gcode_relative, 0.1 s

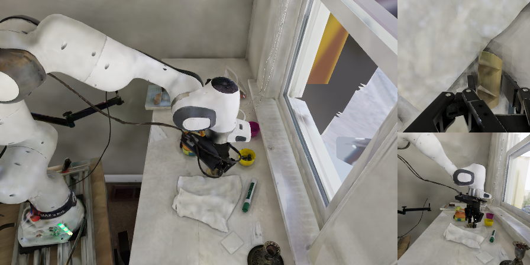R 534 -93 12, -1 1 -100, -39 92 2, 40. Camera 300 -603 742, 22 67 -71, 95 -32 0

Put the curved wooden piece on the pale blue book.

G91 G1 X0.0 Y0.0 Z0.0 A0.0 B0.0 C0.0 S40.1
